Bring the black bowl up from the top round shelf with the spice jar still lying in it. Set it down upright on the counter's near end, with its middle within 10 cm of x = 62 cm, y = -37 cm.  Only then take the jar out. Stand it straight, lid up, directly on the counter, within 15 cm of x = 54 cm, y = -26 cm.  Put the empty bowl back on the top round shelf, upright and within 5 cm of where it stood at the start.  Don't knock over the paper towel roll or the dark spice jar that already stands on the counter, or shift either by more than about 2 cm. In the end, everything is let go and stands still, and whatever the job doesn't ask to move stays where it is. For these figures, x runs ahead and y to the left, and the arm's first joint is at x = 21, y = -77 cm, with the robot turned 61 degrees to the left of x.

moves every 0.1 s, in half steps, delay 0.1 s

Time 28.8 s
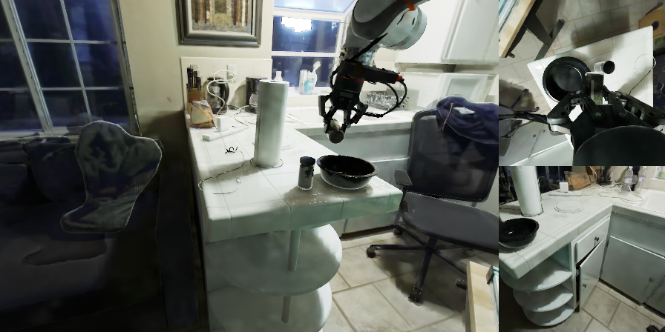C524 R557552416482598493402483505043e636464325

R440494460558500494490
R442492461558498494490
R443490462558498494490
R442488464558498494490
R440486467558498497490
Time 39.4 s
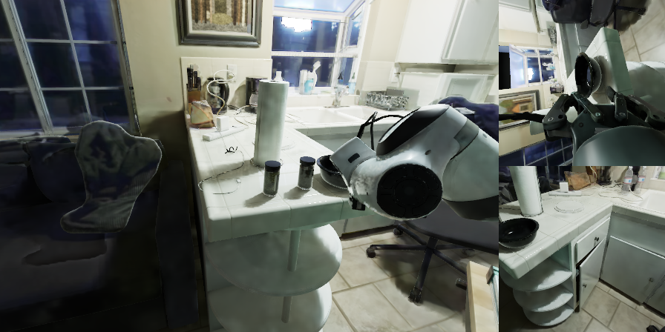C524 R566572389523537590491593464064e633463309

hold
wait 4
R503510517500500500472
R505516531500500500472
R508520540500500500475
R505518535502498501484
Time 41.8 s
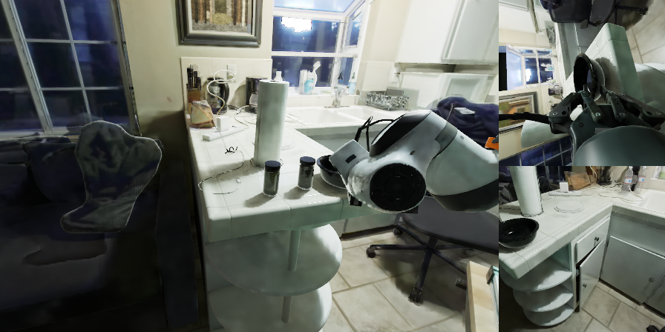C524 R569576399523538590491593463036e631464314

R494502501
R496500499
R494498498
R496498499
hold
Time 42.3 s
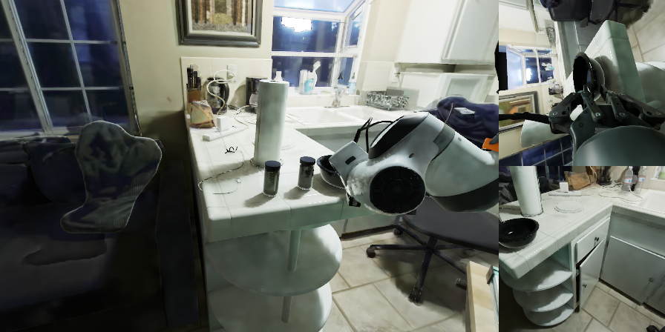C524 R569577399522537590491593464036e630464315

hold
hold
hold
R501498498500500500464
R501496498500500500464
R501496498500500500466
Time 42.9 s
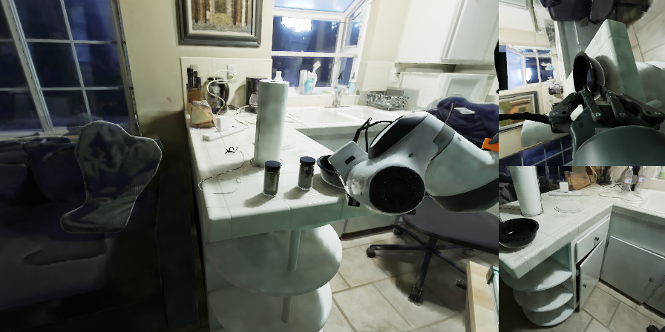C524 R568577399522537590491593464030e630464315

R503496500500500500475
R503496500500500500485
R503496500500500500493
R511476495
R519454494
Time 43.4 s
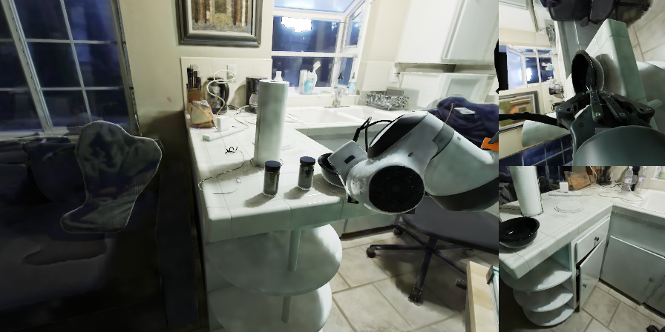C524 R568577399522537590490593464003e630464314

R519454494
R520462492
R520478489
R518490488
R518494488495502497497
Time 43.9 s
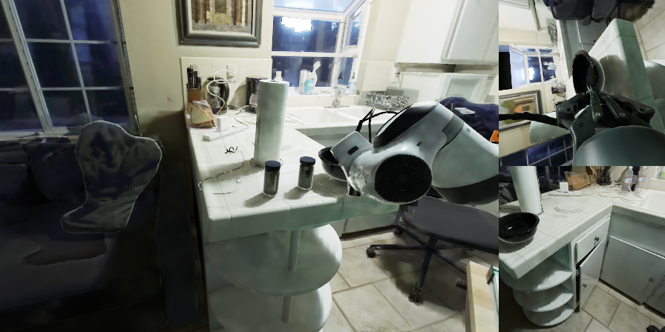C524 R569572400521536591490593465003e634463311

R513494492
R508494496
R504496498
hold
hold
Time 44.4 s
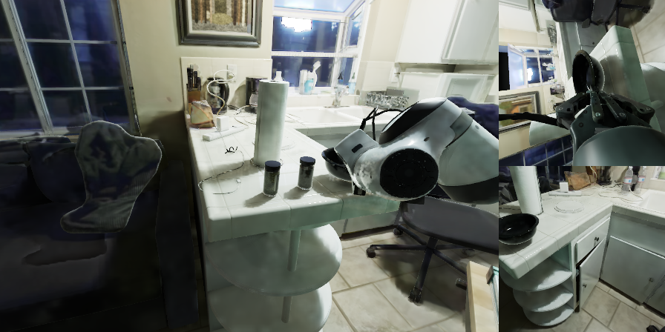C524 R571571398522538590491593463003e636463309

hold
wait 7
R491498471
R484494442
R480488417
R486480434
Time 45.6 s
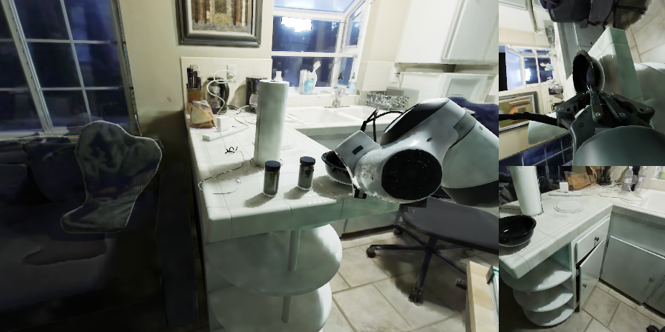C524 R569572394522540589490592461003e637463309

R491472433507502497497
R495468431507504497497
R493468419505504496497
R493470437507502497497
R492468435506502499497
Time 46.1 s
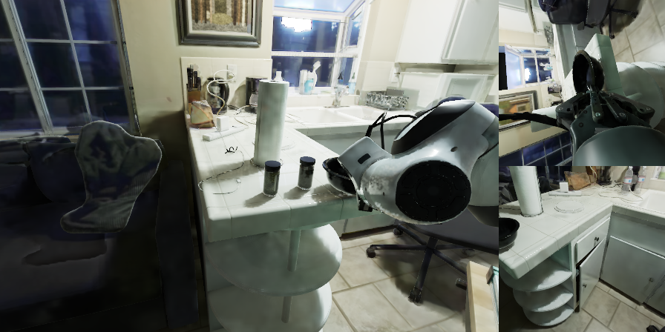C524 R566571377522541589490591460003e638463305

R490468431506502499497
R488466420504504498497
R490468439507502497497
R489468436507502497497
R490470431506504499497
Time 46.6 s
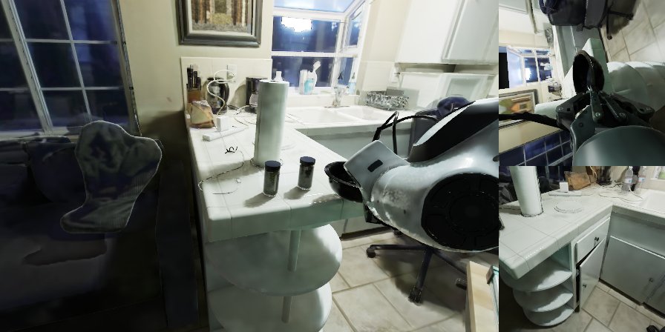C524 R563568365522541589490591460003e639463302

R487470418504504498497
R488474438
R486484434504502498497
R486494429504504498497
R487500435505506496497
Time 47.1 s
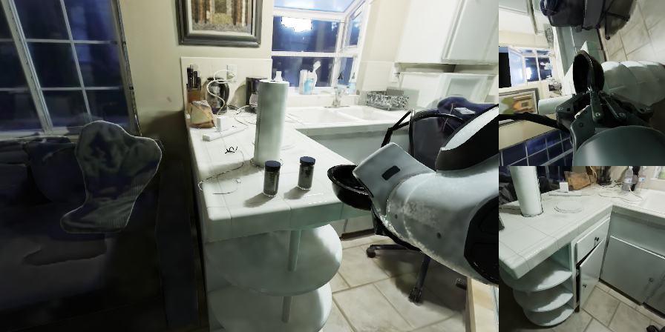C524 R561566352521542588490591460003e639463301

R485516428506506499497
R483534427504506501497
R488530448504506501497
R490546456504506501497
R491560464506508502497
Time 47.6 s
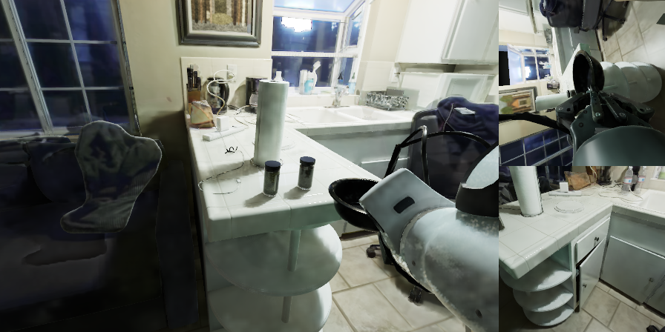C524 R559570340521542588491591459003e632464302

R494554471506508502497
R492566480507506500497
R491574489507504500497
R489580495509502501497
R487586498510500503497
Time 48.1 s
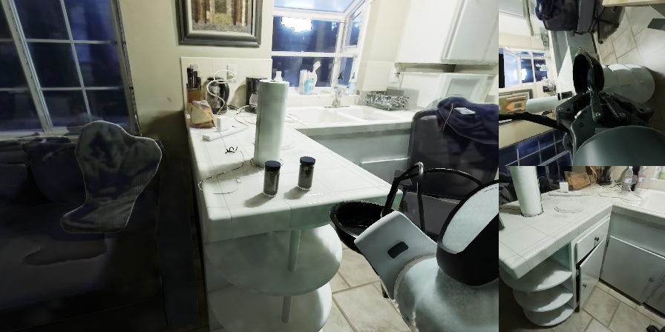C524 R559583335524543587491590458003e619467306

R484590501510500503497
R485594504509500504497
R484568506509500504497
R482570504509500504497
R482574504508500506497
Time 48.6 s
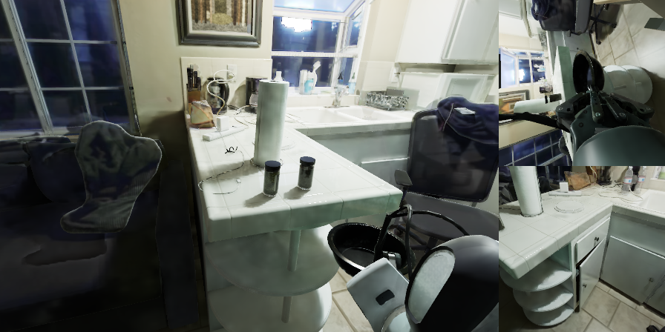C524 R560599335525542587492591458003e603474311

R483584503508498506497
R483566503508498506497
R487574508507498505497
R485580514507498505497
R487584518505498506497
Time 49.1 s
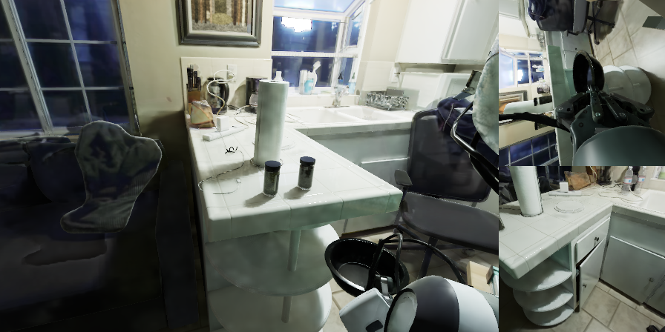C524 R560612335526541587492591460003e592483314

R492590529505498506497
R498594538504496508497
R498584540503496507497
R503578551503496507497
R504570560503496507497
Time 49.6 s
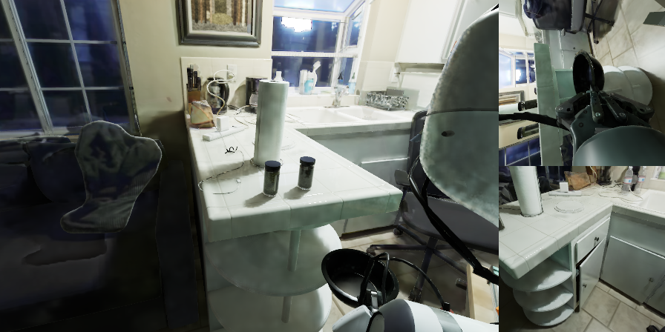C524 R562627341526540588492592460003e583492317

R507564563503496507497
R511560571503496507497
R515558576501496508497
R518558582500496507497
R514544559500496507497
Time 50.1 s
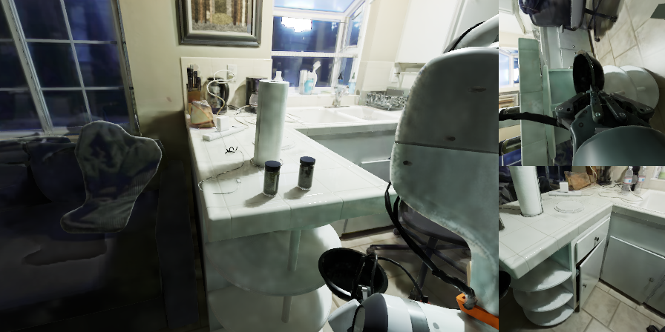C524 R565637354524539589493592462003e579499321

R513540561500494507497
R508540565500494507497
R507542576500492507497
R503542586500492507497
R497540591498492506497
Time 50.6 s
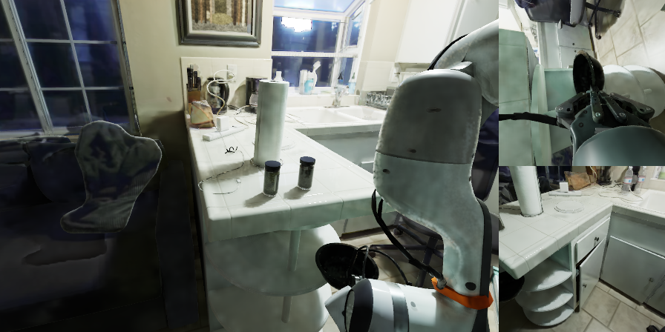C524 R567644367522539590494592462003e577502327

R491540592498492506497
R488532565498494506497
R485530563498494506497
R480528559498494506497
R477526560499494504497
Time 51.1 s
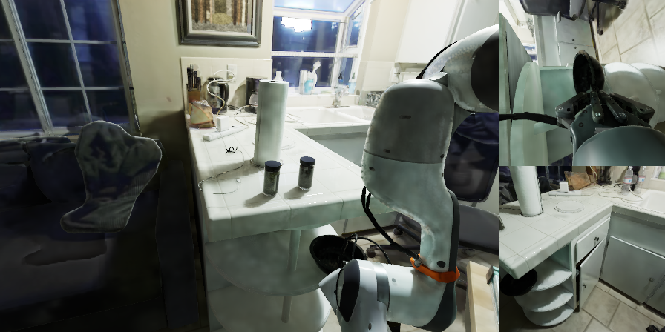C524 R567648382520539590494592462003e577505333

R481526558498494503497
R484524543
R486526534
R486528527
R485528524
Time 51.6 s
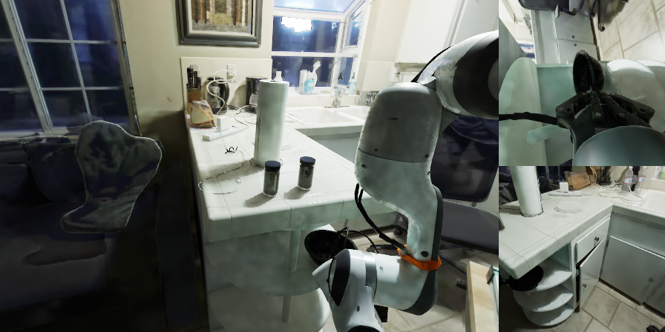C524 R565650392518539590493592462003e577507336

R487528522
R488528521
R489528519
R489526519
R490524517
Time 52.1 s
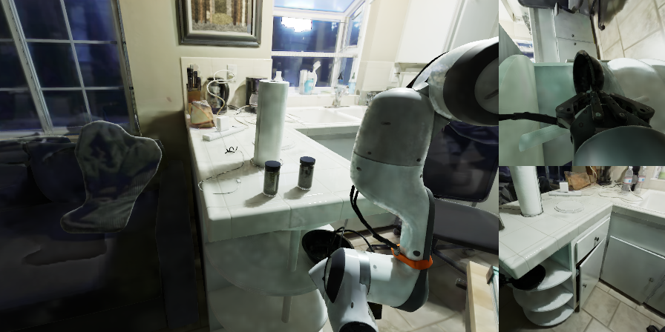C524 R564652394518539590493592462003e577509338

R491522513
R491518509
R494516505
R494514505
R495514504
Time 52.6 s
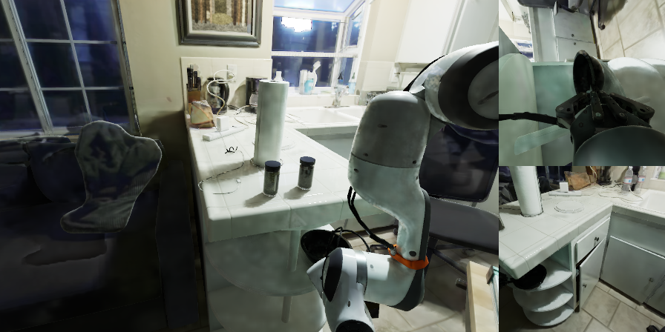C524 R563653396518539590493592462003e576511338

R495514504
R497512505
R498510503
R498506499
R498502496
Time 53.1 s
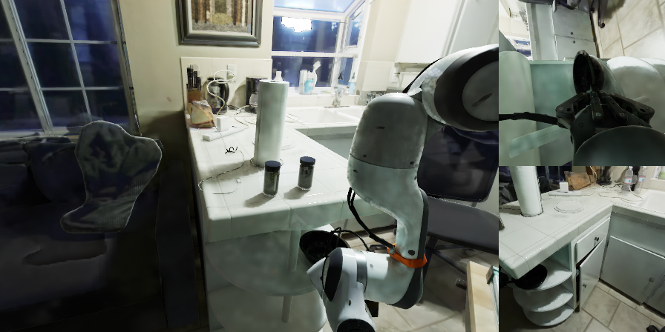C524 R563655397516540590494592461003e577511339

R497502493
R497502493
R499500494
hold
R501500498502500501540
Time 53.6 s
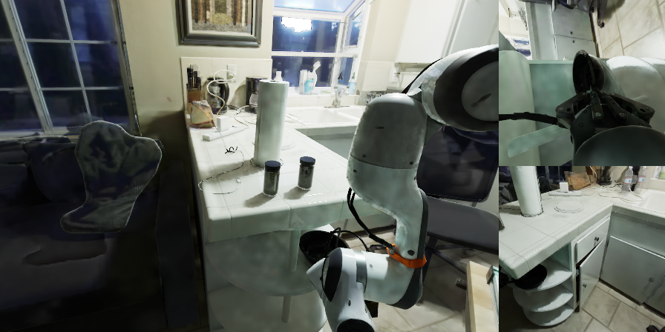C524 R562655397516540590494592460003e577512340

R501500498502500501540
R501500498502500501540
R502496501502500501536
R497484476503500500527
R492472453503500500519
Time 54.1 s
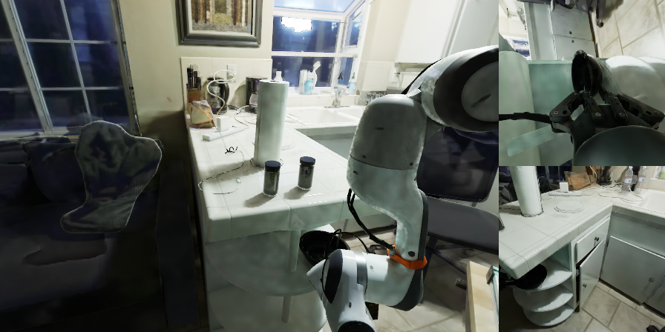C524 R562656395516541590493591460036e576512339

R491464437503502500510
R497458432
R501454440
R504454449
R509456460
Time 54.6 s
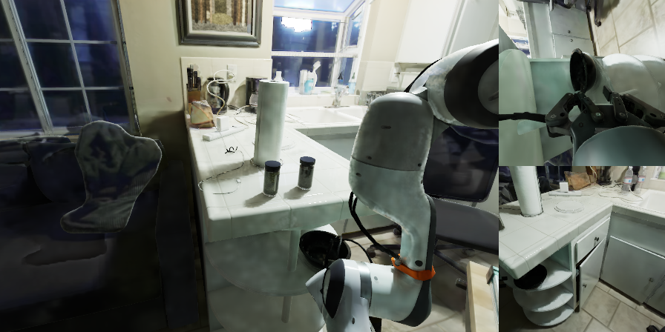C524 R558654385515541590493591459050e576511336

R510460468
R511464474
R512466476
R512466476
R512466476
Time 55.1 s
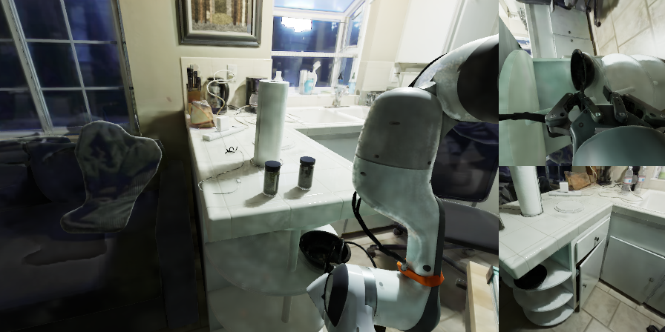C524 R558652380515541590492591459050e576509334

R512466476
R511468481
R512470486
R514472490
R515474493
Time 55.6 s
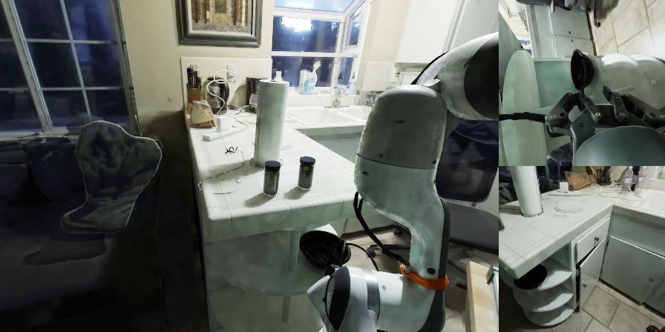C524 R557651378515541590492591459050e576508333

R515474493
R509476494
R505482496
R503490500
R502498504
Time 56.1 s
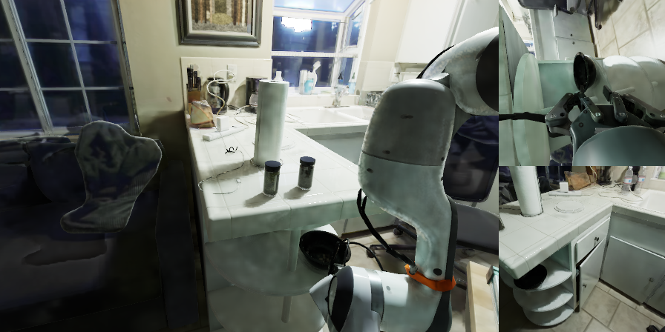C524 R559647377516540590492592461050e576506331

R503502507
R501506506
R499506502
R498506499
R497506498
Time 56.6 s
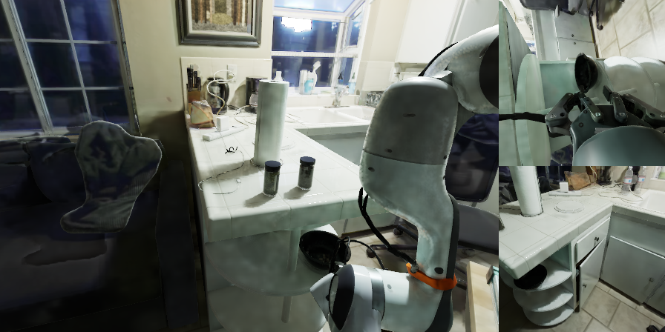C524 R559647377517539590493592462050e577505330

R497506498
R497506498
R497506498
R497506498
R497506498
R497506498
R498506499
R497506500
R497504500
R499504502
hold
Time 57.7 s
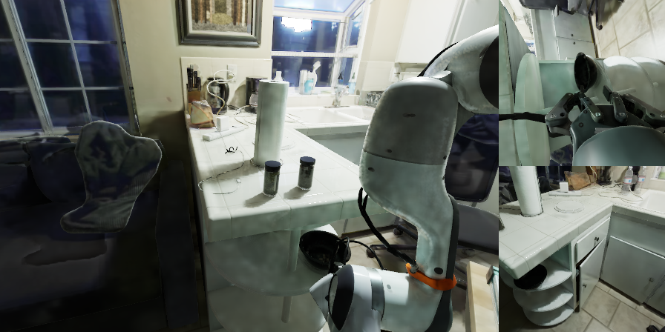C524 R559647377517540590493592461050e576505330

hold
hold
hold
hold
hold
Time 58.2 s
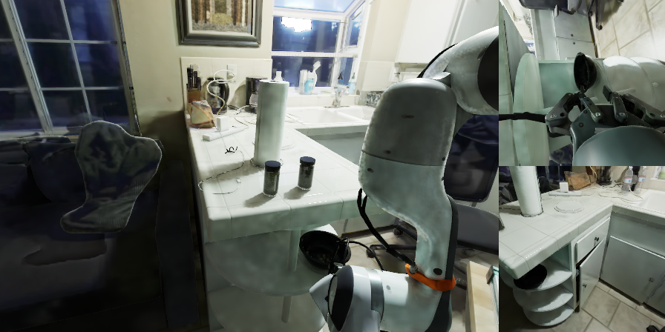C524 R559647377517540590493592461050e576506330

done
